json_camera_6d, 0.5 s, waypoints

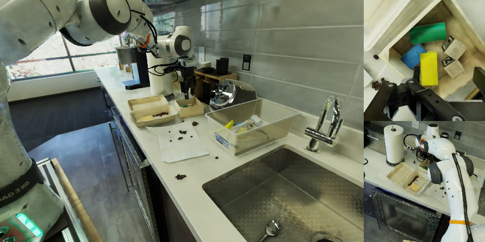R 45 -137 984, 11 90 43, 45 -43 78, 73. Camera 593, -6 -89 -46
{"arm": {"position": [0.045, -0.137, 0.984], "rotation": [-0.886, -0.111, 0.450, 0.452, -0.430, 0.782], "gripper": 0.073}}

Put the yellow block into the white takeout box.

{"arm": {"position": [0.046, -0.132, 0.988], "rotation": [-0.890, -0.099, 0.446, 0.443, -0.425, 0.789], "gripper": 0.072}}
